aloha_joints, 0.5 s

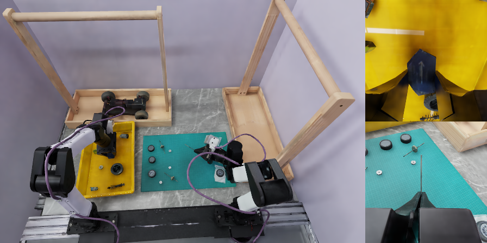R joints 6 85 12 57 -54 -20, 279 -144 88, 48 86 -15, 88 -47 11, 1. L joints -6 98 60 -37 0 -9, 314 276 36, 25 -1 -97, 7 -100 3, 38. Camera -156 -49 972, 57 -3 -82, -5 -100 1
[-0.103, 1.716, 1.041, -0.654, -0.005, -0.164, 0.44, 0.099, 1.483, 0.209, 0.993, -0.935, -0.342, 0.01]

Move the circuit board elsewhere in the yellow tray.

[-0.147, 1.770, 1.100, -0.667, -0.031, -0.203, 0.40, 0.099, 1.483, 0.209, 0.993, -0.935, -0.342, 0.00]
